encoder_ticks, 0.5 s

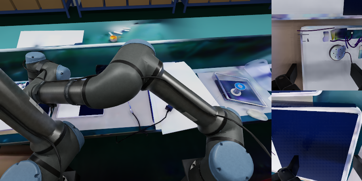R joints -25 -148 -54 -62 111 60, 391 447 17, -29 23 -93, 6 -97 -25, 87. L joints -32 -112 -115 -53 83 54, 394 623 14, 1 -21 -98, 6 -98 21, 87. Camera -120 -7 727, 65 -6 -75, -10 -100 0
1763,361,1435,1340,3311,2728,87,1684,778,740,1445,2993,2664,87

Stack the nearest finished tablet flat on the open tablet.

1765,349,1459,1330,3310,2731,88,1679,785,728,1451,2992,2658,88
